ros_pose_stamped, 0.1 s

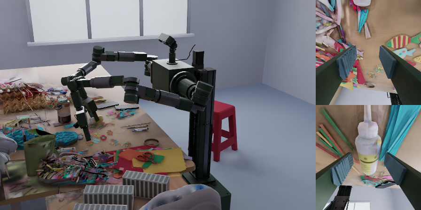R 550 -127 37, -35 -9 -93, 25 -97 0, 61. L 653 222 75, -18 17 -97, -14 -98 -14, 43. Base. Head 0 49. Camera 900 1839 835, -35 -87 -34, -93 37 0
right_pose: {position: {x: 0.5499, y: -0.1271, z: 0.0371}, orientation: {x: 0.976, y: 0.121, z: -0.182, w: 0.024}}
right_gripper: {position: 0.0615}
left_pose: {position: {x: 0.6530, y: 0.2224, z: 0.0751}, orientation: {x: -0.990, y: 0.065, z: 0.096, w: 0.078}}
left_gripper: {position: 0.0429}
base: {forward: 0.0000, left: 0.0000, turn_left: 0.000}
head: {pan: 0.000, tilt: 0.849}

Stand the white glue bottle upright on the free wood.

right_pose: {position: {x: 0.5501, y: -0.1270, z: 0.0236}, orientation: {x: 0.975, y: 0.123, z: -0.182, w: 0.023}}
right_gripper: {position: 0.0256}
left_pose: {position: {x: 0.6532, y: 0.2226, z: 0.0753}, orientation: {x: -0.990, y: 0.065, z: 0.096, w: 0.078}}
left_gripper: {position: 0.0425}
base: {forward: -0.0001, left: 0.0001, turn_left: 0.000}
